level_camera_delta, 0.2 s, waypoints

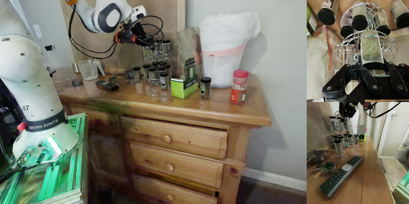R -33 135 920, 43 76 49, -74 -2 67, 43. Camera 341, -4 45 89, 100 9 0

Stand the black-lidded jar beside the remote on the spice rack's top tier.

R502502496499500499461
